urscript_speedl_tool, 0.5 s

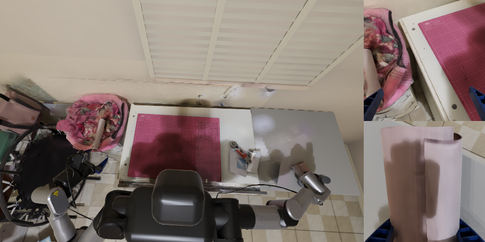R 814 1167 114, 49 86 17, -81 52 -27, 60. L -436 948 211, 35 59 73, 91 -1 -42, 102. Camera 1178, 1 92 40, 100 -1 0

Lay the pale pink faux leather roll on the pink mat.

speedl(in_tool([0.000, -0.027, -0.050, 0.00, -0.01, 0.00]), a=5) # right
rq_move(117) # right
speedl(in_tool([0.000, 0.000, 0.000, 0.00, 0.00, 0.00]), a=5) # left
rq_move(0) # left
